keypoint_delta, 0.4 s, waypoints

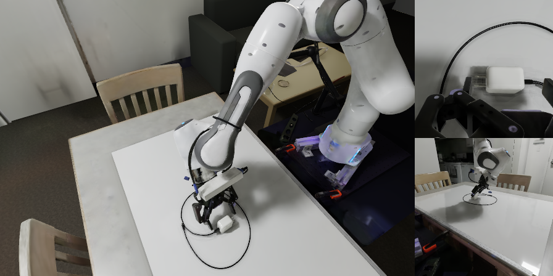R 51 749 316, 35 78 -51, -82 0 -57, 88. Camera 788, 0 74 67, 100 0 0

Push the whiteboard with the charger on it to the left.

R487460529492505505499506511
